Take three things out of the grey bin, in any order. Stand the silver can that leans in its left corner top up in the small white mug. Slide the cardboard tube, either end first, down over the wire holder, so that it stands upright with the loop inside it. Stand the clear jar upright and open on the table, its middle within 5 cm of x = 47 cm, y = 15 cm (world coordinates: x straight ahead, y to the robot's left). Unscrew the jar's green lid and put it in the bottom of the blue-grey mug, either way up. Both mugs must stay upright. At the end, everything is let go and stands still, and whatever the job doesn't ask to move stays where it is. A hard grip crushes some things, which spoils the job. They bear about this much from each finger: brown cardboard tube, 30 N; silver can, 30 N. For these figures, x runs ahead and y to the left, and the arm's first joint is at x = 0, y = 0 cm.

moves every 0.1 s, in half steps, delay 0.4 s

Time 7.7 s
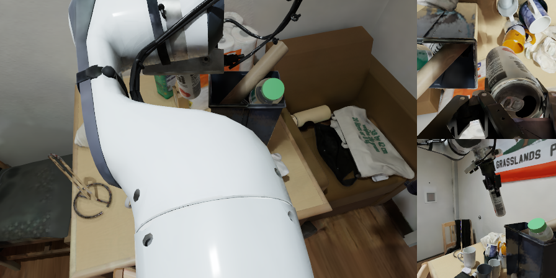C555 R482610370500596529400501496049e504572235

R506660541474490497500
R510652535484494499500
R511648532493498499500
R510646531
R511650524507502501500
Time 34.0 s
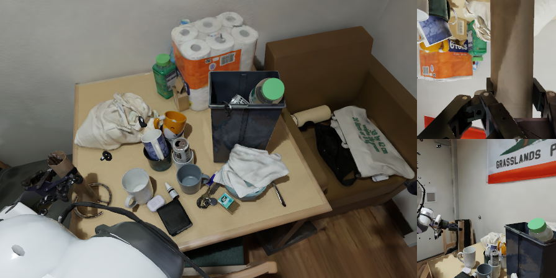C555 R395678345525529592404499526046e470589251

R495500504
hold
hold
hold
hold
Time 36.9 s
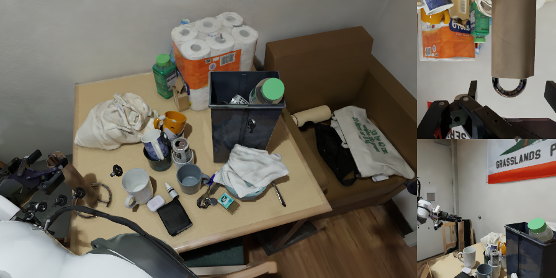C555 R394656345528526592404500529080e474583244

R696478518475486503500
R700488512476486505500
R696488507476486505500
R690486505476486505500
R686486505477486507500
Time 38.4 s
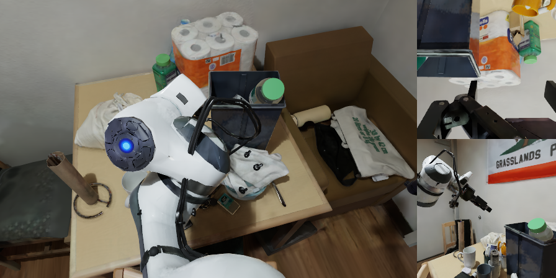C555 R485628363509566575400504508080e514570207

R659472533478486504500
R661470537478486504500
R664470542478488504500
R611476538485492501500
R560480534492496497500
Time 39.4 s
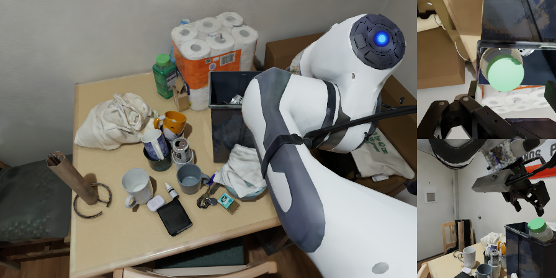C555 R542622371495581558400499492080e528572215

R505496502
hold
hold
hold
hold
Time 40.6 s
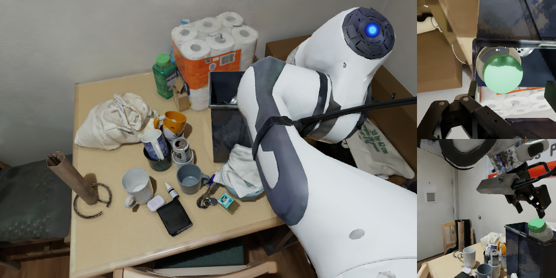C555 R541625374493583556400497492080e525571220

R516506519505504496500
R515500513505502496500
R512496507505502497500
R512498506505502497500
R509498505
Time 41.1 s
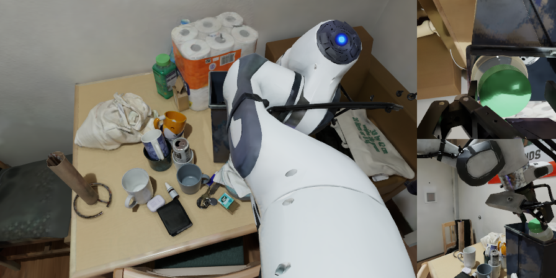C555 R539636382495584554400498493080e515571231

R508502503
R504504500
R502506499
R501506497
R501504497
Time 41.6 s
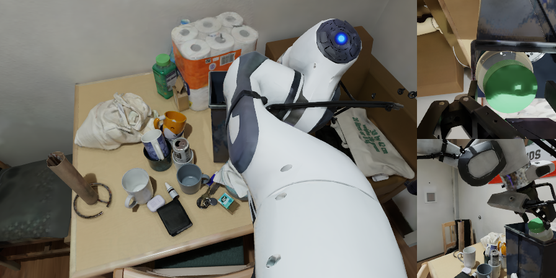C555 R540635383496584555400499493080e514572232

hold
hold
hold
hold
R499500498500500500460
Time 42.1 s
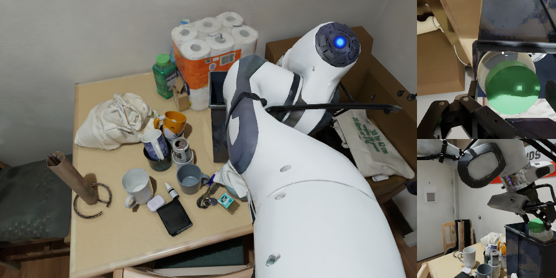C555 R541636383497583556400500494080e514572232

R499500498500500500460
R499500498500500500460
R499500498500500500460
R499500498500500500460
R499500498500500500460
R499500498500500500460
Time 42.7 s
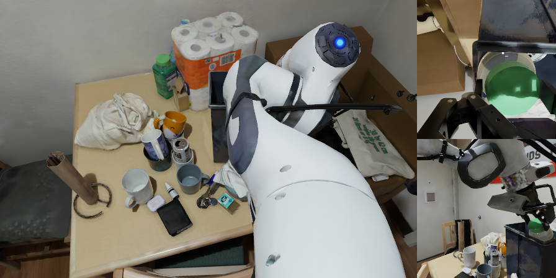C555 R541636383497583556400500494064e514572232

hold
hold
hold
hold
R498472496
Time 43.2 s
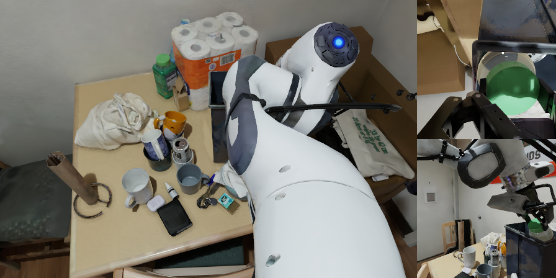C555 R541636383497583556400501493060e514572232

R494444492
R490402487
R489372481
R485348469496500506490
R484340461495500504490
R466364432482504504490
R449394407468508502490
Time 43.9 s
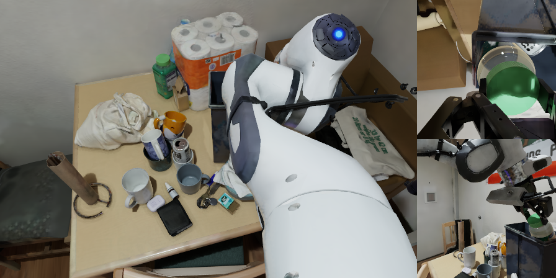C555 R540629383498582557400502494060e517571229

R431438382456510501490
R421470371451512499490
R414498368448512498490
R409514368446514499490
R400536386455512499490
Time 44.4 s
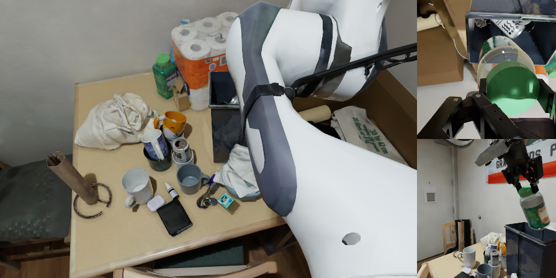C555 R534604372496586551400499494060e523571221

R393552400466510498490
R385572420475506499490
R380588428479504499490
R380598433482504500490
R379600436483504501490
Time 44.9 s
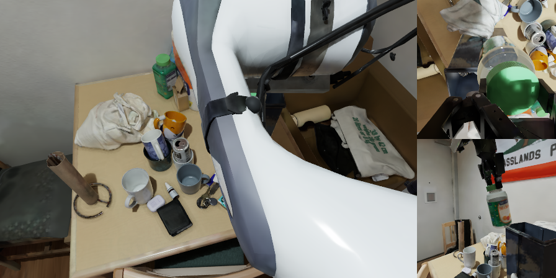C555 R517603349499597526400498500060e523571216

R377600441485504501490
R376598444487504502490
R372598445486504504490
R368596445487504506490
R365596444486504507490
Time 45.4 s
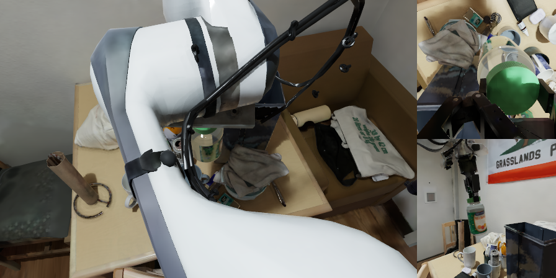C555 R494616337501599515400501502060e523571212

R363596445486506507490
R364598447483506506490
R363600449483506506490
R362600452483506506490
R363600454482506504490
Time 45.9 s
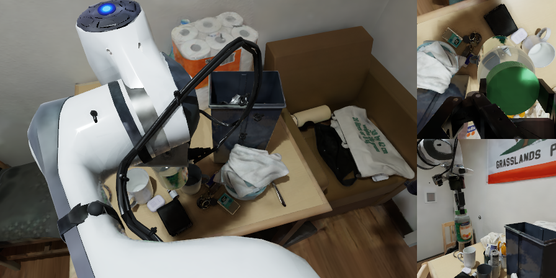C555 R471632327503599510400502503060e520570211

R401574467485506505490
R439546483488506503490
R471524496491506504490
R487510500492506506490
R488506499492504506490
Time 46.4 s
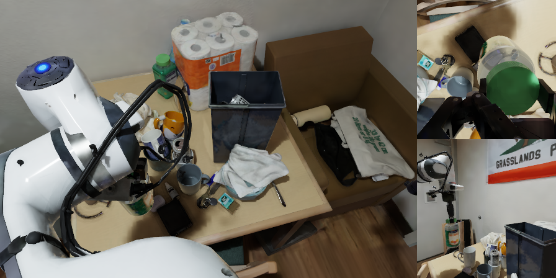C555 R447648317502600504400502504060e515569215

R488506499492504506490
R491506500493504503490
R492506502
R492504502
R494502501
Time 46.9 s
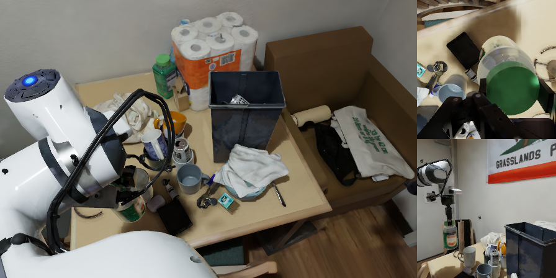C555 R443652315501600502400501505060e512569217

hold
hold
R504496498
R505496496
R505498496
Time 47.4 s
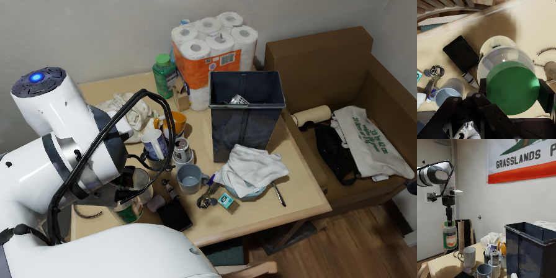C555 R442653316500600500400500507060e511569218

R505498496
R503500496
hold
hold
hold
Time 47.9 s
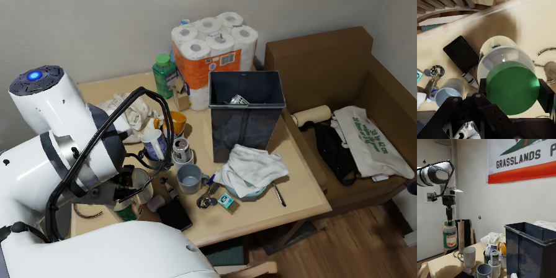C555 R441653316500600499400500507060e510569219

R500530500
R500560500
R499588503
R496580506
R497586508
R497590508
R497598508504500505490
R499580507504498505490
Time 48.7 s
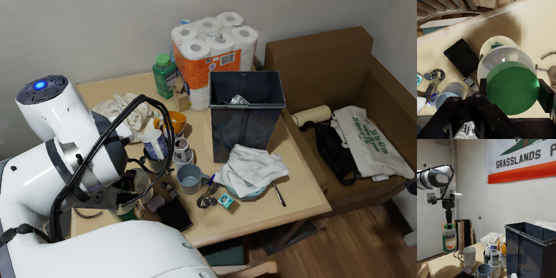C555 R442659315502600498400502507060e509569220

R499582507
R499586507
R499592507
R501580506
R501572506
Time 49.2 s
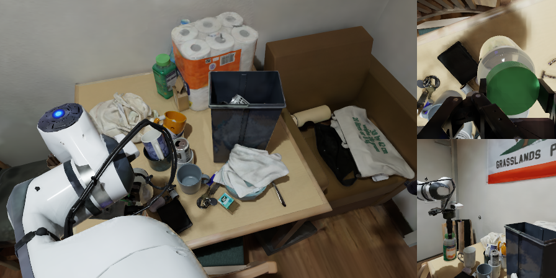C555 R442674315502600498400502507060e506570223

R502562508
R502554508
R503550507
R503544507
R503536507
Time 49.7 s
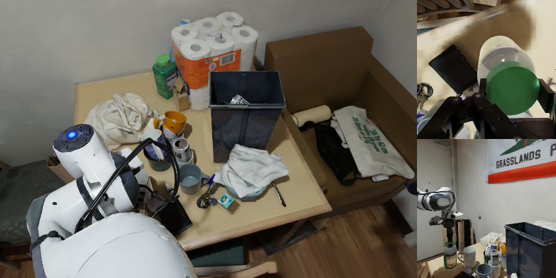C555 R441687315502600498400502507060e502570226

R503532507
R503530507
R503530505
R503530505
R503524505
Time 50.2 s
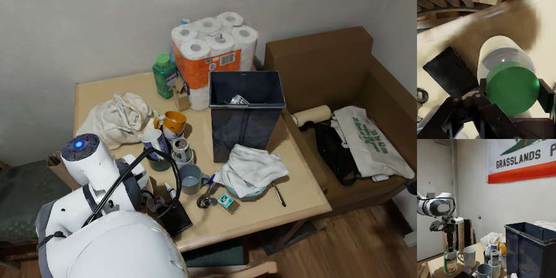C555 R441694315502600498400502507060e499571229

R503518505
R503512505
R503510505
R504508503
R504508500
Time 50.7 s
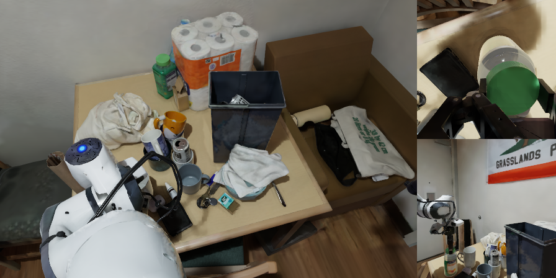C555 R441697315502600498400502507060e497571230

R503508496
R502508495
R502508495
R502508495
R500508496
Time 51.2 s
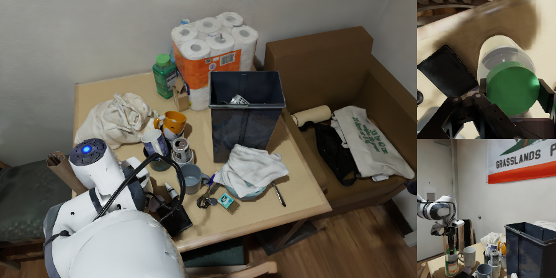C555 R441698316500600500400500506060e497572231

R500510496
R500514496
R500518496
R502520495
R503522496
R503524496
R503526496
R502528495499458498490
R502530495499414498490
R503530496499380498490
R503530496499366498490
R504532498499358498490
R504532498499356498490
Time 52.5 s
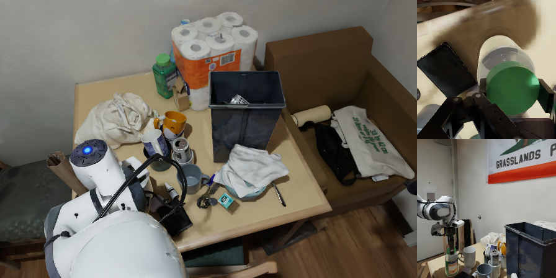C555 R441698316500600500400500495060e497571230

R504534498499354498490
R504536498499352498490
R504536498501352497490
R505536497500350496490
R505540497500350496490
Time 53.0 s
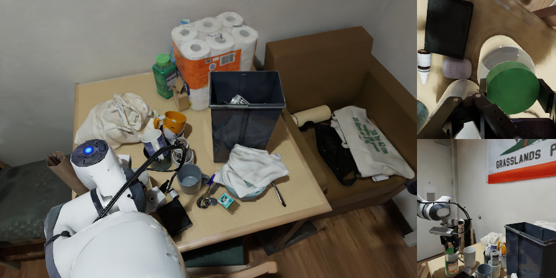C555 R441698316499600500438500421060e497571230

R507544497499350494490
R509544496499348494490
R509544496499348494490
R512544497497390495490
R512544497497434495490
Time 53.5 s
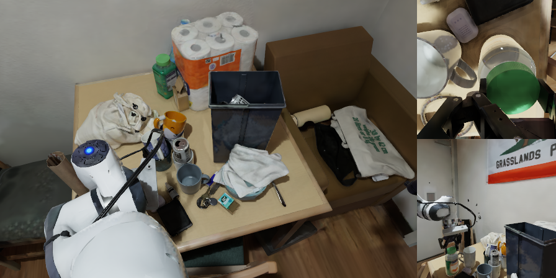C555 R440698317498600501526502403060e497571230

R512548497497450495490e481508520
R512550497497456495490
R500500500500500500490
R500500500500500500490
hold
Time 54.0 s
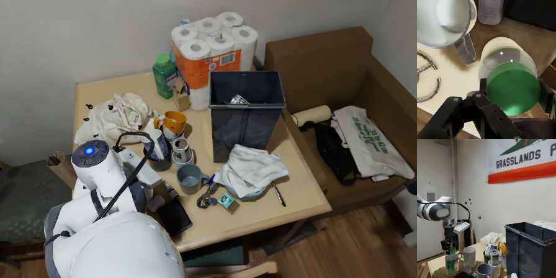C555 R440698317498600502573503432060e497571230

hold
hold
hold
hold
hold
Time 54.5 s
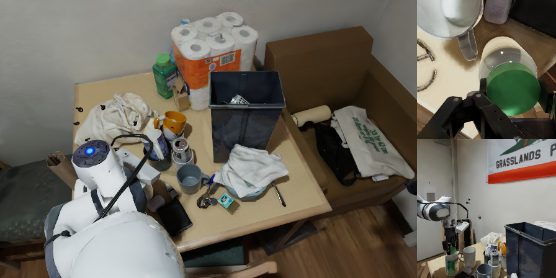C555 R440698317498600502582503443059e497571230

R499500498500500500519
R500500500500500500519
R499500498500500500519
R498500501500500500513
R496498502
R497498504
R497498504
R496498502
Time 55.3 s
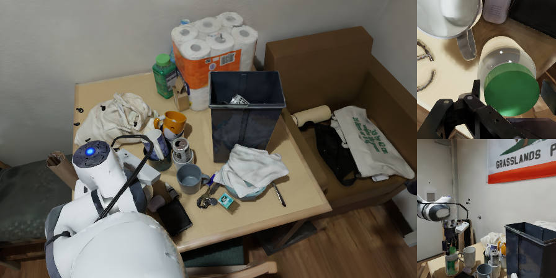C555 R440699316498600501582503443076e497571230

hold
hold
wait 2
R502496504522500485500
R503496505544500471500
R504496503561500460500
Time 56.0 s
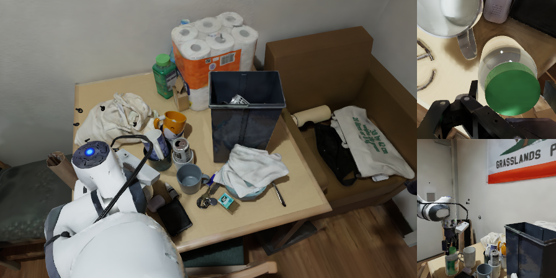C555 R440699316498600502582503443078e497571230

R499496489568500457500
R500492487571502458500
R505486491573502459500
R513484498574504456500
R513482505576504455500
R509484509579504456500
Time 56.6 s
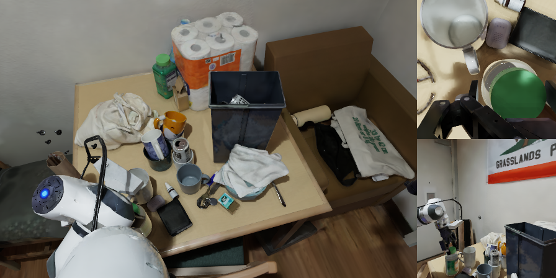C555 R440699319518594530584501446078e495572229

R503486512579502456500
R497486517581500455500
R492486519581500455500
R485488520581498457500
R483490519581496457500
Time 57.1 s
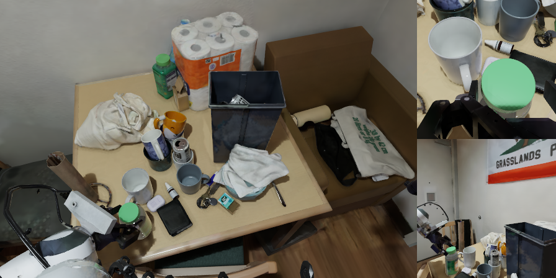C555 R442697317542562566585499447078e487573229

R480494518560496472500
R479498517539496484500
R482494517522498496500
R486482518514498502500
R490478516512498506500
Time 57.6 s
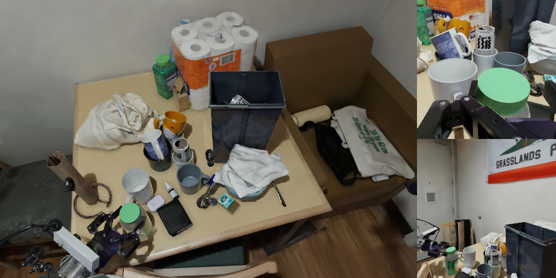C555 R444695317553513584585496447078e467583234

R490476511511496504500
R494482507509498505500
R497490504505498502500
R500496500
hold
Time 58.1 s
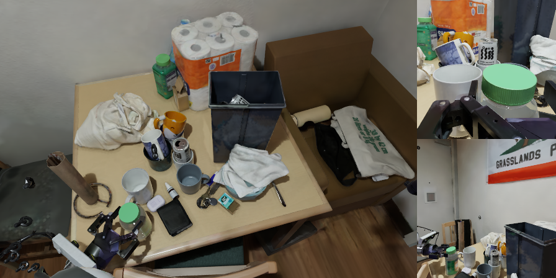C555 R442696318553501585585497447078e458590237

hold
hold
hold
R502500499498500501460
R502500499498500501460
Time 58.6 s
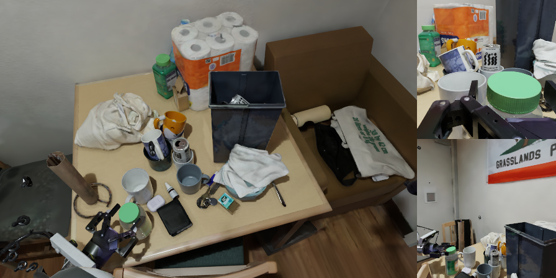C555 R441695319552499585585500448078e458590237

R504500498498500501460
R504500500498500501460
R504500500500500500460
R503500501500500500460
R502500499500500500460
hold
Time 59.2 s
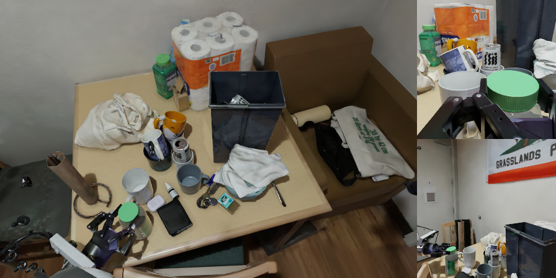C555 R441695319552499585585500448059e458590237

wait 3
R500478500
R500456500
R500416500
R500382500
R500400500
R501432497
R503468496496500495490
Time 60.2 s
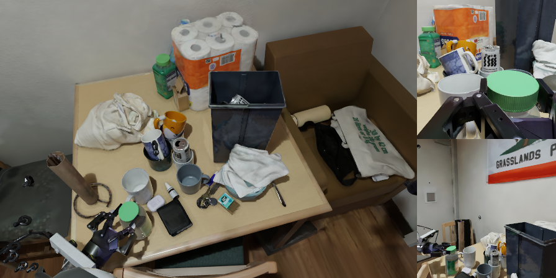C555 R442692319552499585585501448059e460588236

R502494495496500495490
R499504498496500495490
R496506500
R494504501
R494504501
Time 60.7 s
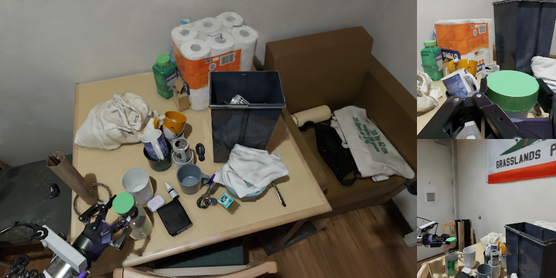C555 R442678319552499585585502448059e469581232

R494504501
R495504503
R495504503
R495504503
R496504502
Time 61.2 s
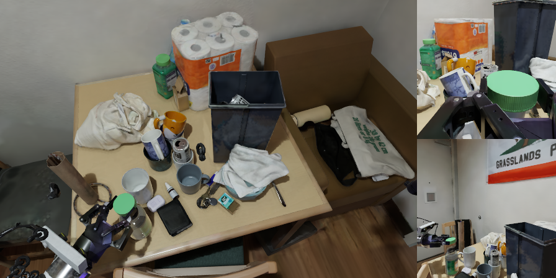C555 R442678319552499585585500448059e469581232

hold
hold
hold
hold
hold
hold
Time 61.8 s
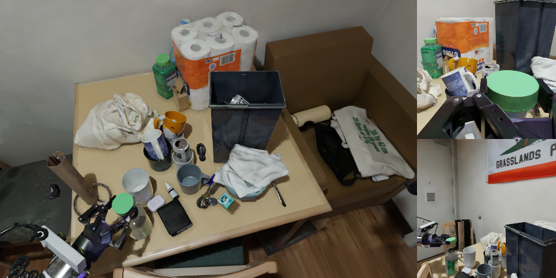C555 R441678319552499585585500448059e469581232

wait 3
R522498494490508525490
R544498490479518550490
R563492488472524571490
R576480488470528583490
R585476484470528587490
